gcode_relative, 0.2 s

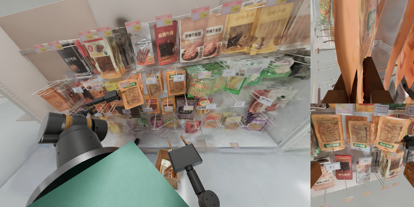R 378 270 800, 45 89 5, -89 46 -1, 72. L 381 820 923, 95 -31 0, 31 93 -19, 4. Base. Head 49 43. Camera 126 40 1356, 45 64 -62, 73 -66 -16

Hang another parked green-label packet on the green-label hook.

T2 G91 G1 X-7.4 Y-2.0 Z3.6 A-4.4 B2.1 C-6.3 S0.8
